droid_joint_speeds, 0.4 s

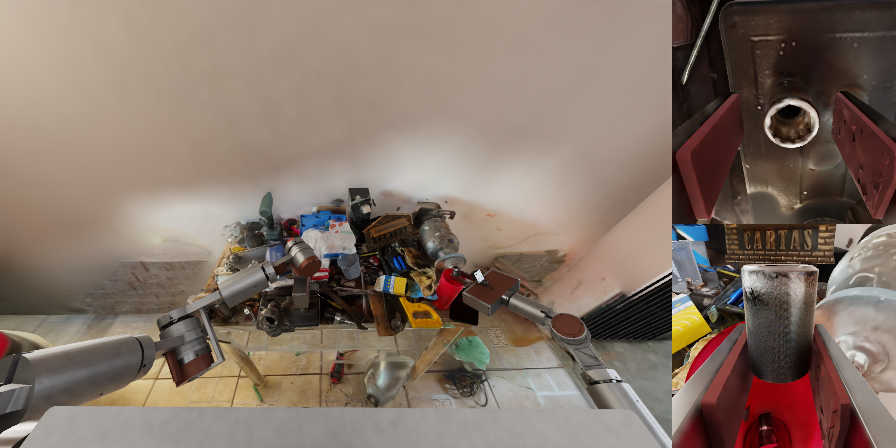R joints 97 -55 -92 -82 87 40 -65, 537 -424 193, 79 47 -41, 54 -83 9, 24. L joints -122 -99 148 -65 -22 89 34, 512 124 73, 0 0 -100, -100 -3 0, 42. Torso joints 364. Base. Camera 61 0 881, 73 1 -68, 1 -100 -1

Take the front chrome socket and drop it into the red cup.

[0.00, -0.01, 0.00, 0.02, 0.02, -0.01, -0.03, 0.56, 0.02, -0.02, -0.03, 0.02, 0.04, -0.01, 0.04, 0.90, 0.000, 0.000, 0.000, 0.000]
